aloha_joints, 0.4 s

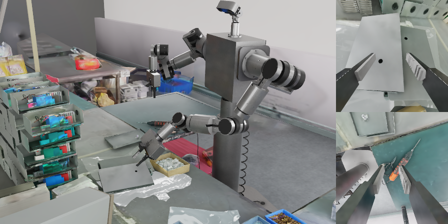R joints 144 -51 41 118 72 -116 -117, 290 -448 247, -1 -1 -100, 2 -100 1, 24. L joints -112 -107 154 -55 29 56 -86, 556 96 105, 69 -14 -71, 3 -97 23, 53. Camera 951 1612 924, -32 -88 -34, -94 35 0
[-1.954, -1.869, 2.683, -0.954, 0.502, 0.969, -1.508, 0.68, 2.514, -0.887, 0.719, 2.055, 1.248, -2.031, -2.042, 0.31]

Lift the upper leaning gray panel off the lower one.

[-1.954, -1.889, 2.677, -0.880, 0.535, 0.920, -1.544, 0.68, 2.514, -0.887, 0.719, 2.055, 1.248, -2.031, -2.042, 0.31]
